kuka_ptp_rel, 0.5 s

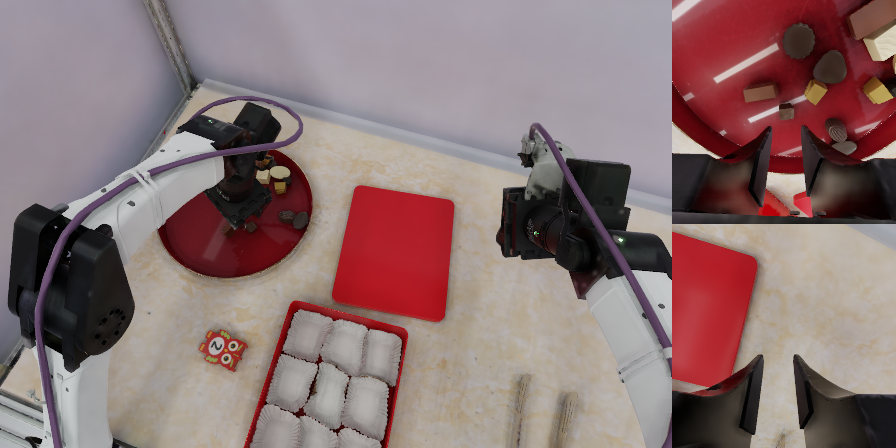R joints 14 122 108 -35 -5 -8, 527 -162 137, 59 26 -76, 40 -92 0, 32. L joints -6 127 107 -62 -18 -68, 453 281 57, 15 30 -94, 89 -45 0, 31. Camera 152 1 750, 43 15 -89, 33 -94 0

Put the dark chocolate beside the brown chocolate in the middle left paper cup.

R: GRIP(31.9)
L: PTP_REL {A1 0.02, A2 0.66, A3 -2.25, A4 2.91, A5 0.01, A6 0.02}
L: GRIP(30.9)
